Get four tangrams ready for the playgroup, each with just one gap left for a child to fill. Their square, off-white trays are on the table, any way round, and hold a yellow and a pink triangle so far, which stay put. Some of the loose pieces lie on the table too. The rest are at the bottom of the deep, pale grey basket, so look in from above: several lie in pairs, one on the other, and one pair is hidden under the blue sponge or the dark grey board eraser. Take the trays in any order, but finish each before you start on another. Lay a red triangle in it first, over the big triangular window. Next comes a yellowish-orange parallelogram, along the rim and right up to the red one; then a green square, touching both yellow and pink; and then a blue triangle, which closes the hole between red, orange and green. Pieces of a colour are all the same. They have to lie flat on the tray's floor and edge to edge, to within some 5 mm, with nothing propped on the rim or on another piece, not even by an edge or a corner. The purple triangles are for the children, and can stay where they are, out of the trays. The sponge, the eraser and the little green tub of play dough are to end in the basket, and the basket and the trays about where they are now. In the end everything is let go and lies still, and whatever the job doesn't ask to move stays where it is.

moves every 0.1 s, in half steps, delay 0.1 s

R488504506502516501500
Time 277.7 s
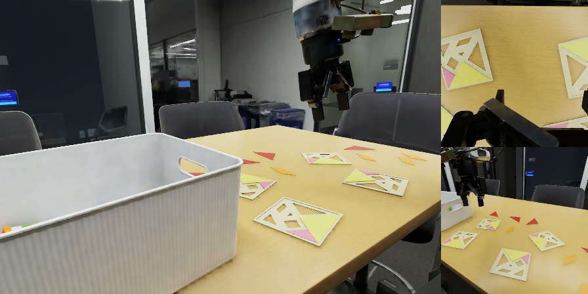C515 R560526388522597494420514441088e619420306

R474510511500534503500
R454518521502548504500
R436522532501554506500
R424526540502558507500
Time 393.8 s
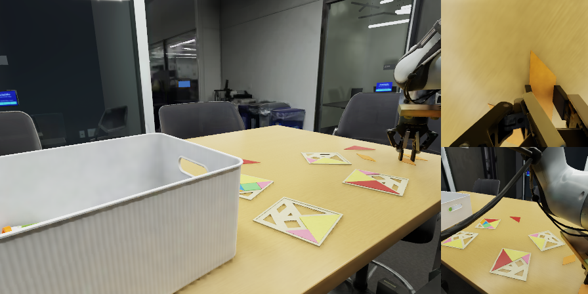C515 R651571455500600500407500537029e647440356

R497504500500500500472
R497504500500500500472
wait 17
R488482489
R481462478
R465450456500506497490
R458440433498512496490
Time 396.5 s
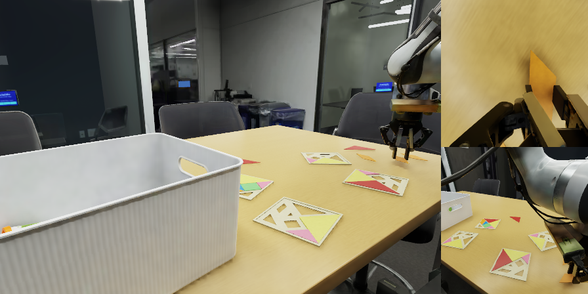C515 R639566446499600497409500541029e640434349

R460456407503522490490
R459462409503522490490
R459466411504522488490
R456470412504524488490
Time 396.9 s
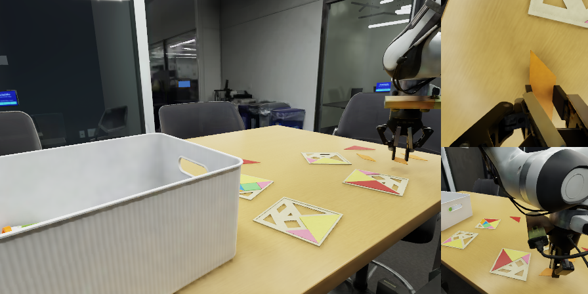C515 R630563434500600495412503548029e632428341

R458474413504524488490
R458476416506522489490
R460482417506522489490
R460486417506522489490
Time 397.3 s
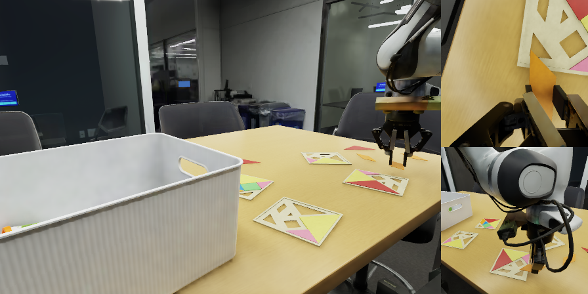C515 R622563423502600493416505555029e625425334

R464490422506522489490
R480488444506518489490
R487496458507514490490
R493502467508510493490
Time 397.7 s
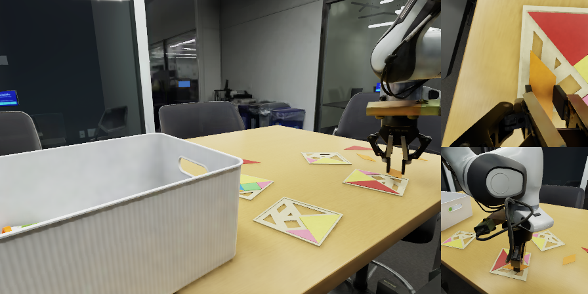C515 R613565411504600492421508561029e618423327

R492510471506508495490
R494510475506508495490
R495506481508506496490
R496502485508506496490
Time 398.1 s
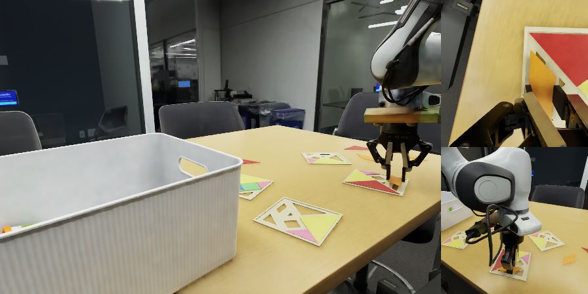C515 R610568406505600492422509562029e616422325

R498500489505506496490
R500498493505506496490
R502496497505506496490
R501498496505506496490
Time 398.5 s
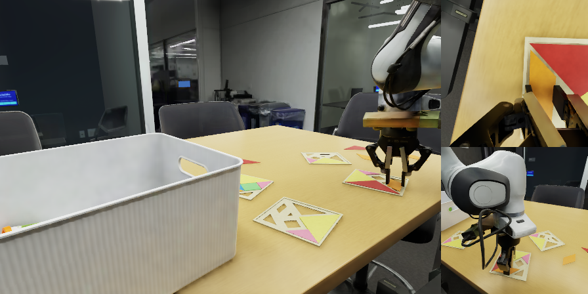C515 R609570404505600492422509562029e616422325

R499498492505504496490
R497498488505504496490
R497498488505504496490
R498498489504504498490
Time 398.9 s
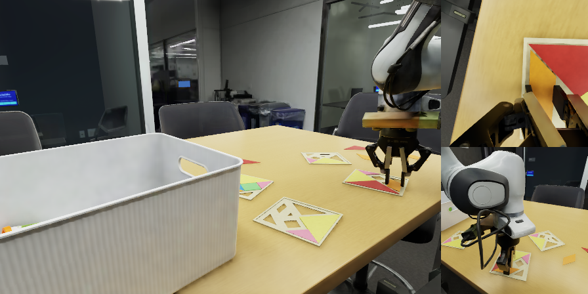C515 R609570404505600493423508563029e616422325

R498498489502504497490
R500498490502504497490
R501498488502504497490
R503498490502504497490
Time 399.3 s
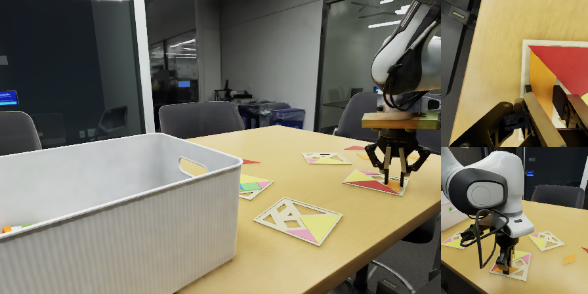C515 R608570404505600493422508563029e615422325

R503498490
R504498491
R505498494
R505498496
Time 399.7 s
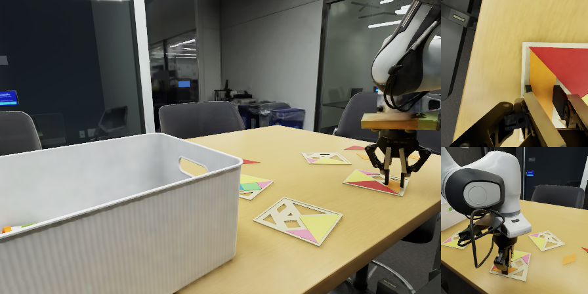C515 R608570403506600494423508564029e614422324

R504498501
R503498502
R502498504
R502498504
R502498504
R502498504
R502498504
R502498504
R502498504
R500498503500502500490
R499498502
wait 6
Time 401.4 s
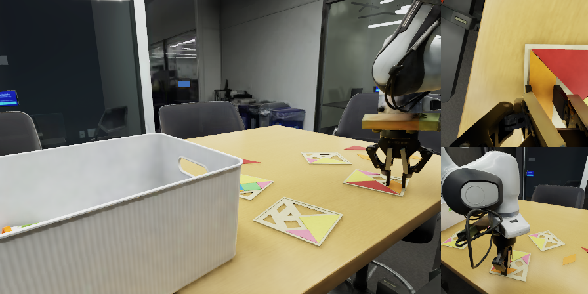C515 R608569402507600494424509565029e614422323

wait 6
R500498503
R503496502
R503498502
hold
hold
hold
R503498500500498500514
R503498500500498500514
R503498500500498500514
R503500500500498500508
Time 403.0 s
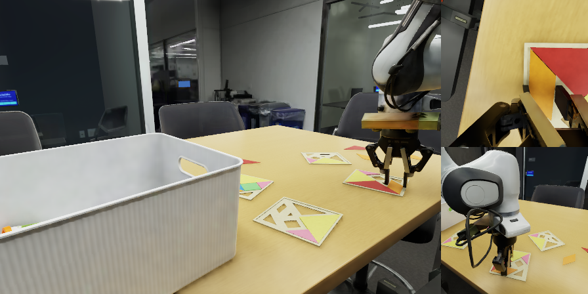C515 R608569402507600495424509565039e614422323

R500500500499498502477
R500500500499498502476
R500500500499498502479
R500500500500498500488
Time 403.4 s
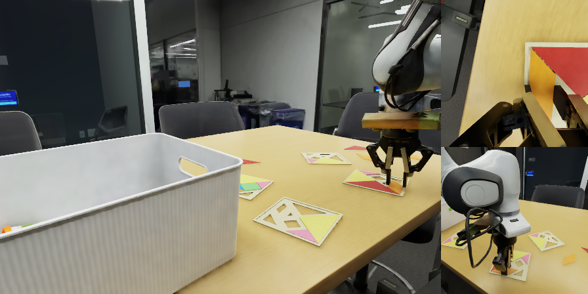C515 R609569402507600494424509565026e614422322

R500488500500498500510
R498474499500500500514
R499444502507500508540
R498418503513500512540
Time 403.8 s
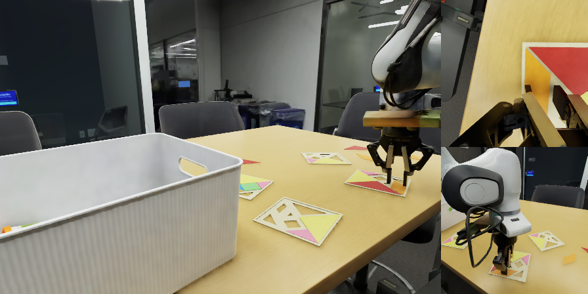C515 R609568402505600494424508565031e613422320

R500430500513498510540
R502452494510498503536
R502480487507498498528
R504500485502498497519
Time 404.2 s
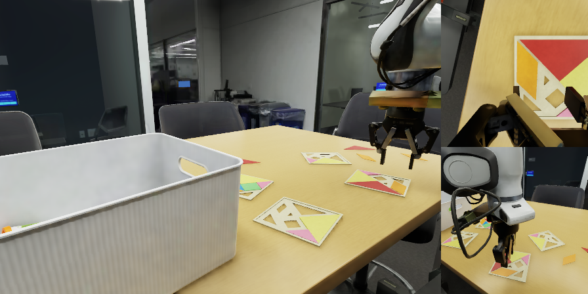C515 R608558405499600498424500565056e609421311

R504508485501500498511
R504510488
R503506492
R502504497
